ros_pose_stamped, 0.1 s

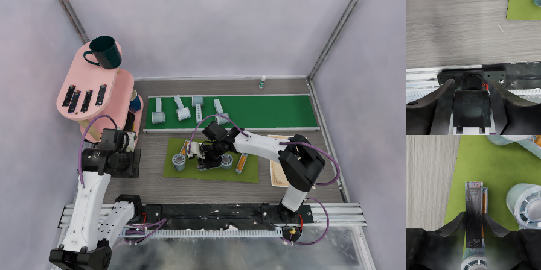R 199 15 68, -11 56 -82, 98 17 -2, 22. L 116 298 185, 34 -2 -94, -5 -100 0, 46. Camera -166 16 966, 49 2 -87, 0 -100 -2
right_pose: {position: {x: 0.1988, y: 0.0154, z: 0.0684}, orientation: {x: -0.615, y: -0.729, z: -0.187, w: 0.235}}
right_gripper: {position: 0.0218}
left_pose: {position: {x: 0.1159, y: 0.2975, z: 0.1852}, orientation: {x: 0.985, y: -0.023, z: 0.171, w: 0.005}}
left_gripper: {position: 0.0458}

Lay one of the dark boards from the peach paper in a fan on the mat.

right_pose: {position: {x: 0.2005, y: 0.0155, z: 0.0669}, orientation: {x: -0.612, y: -0.731, z: -0.189, w: 0.238}}
right_gripper: {position: 0.0082}
left_pose: {position: {x: 0.1156, y: 0.2974, z: 0.1851}, orientation: {x: 0.985, y: -0.024, z: 0.172, w: 0.005}}
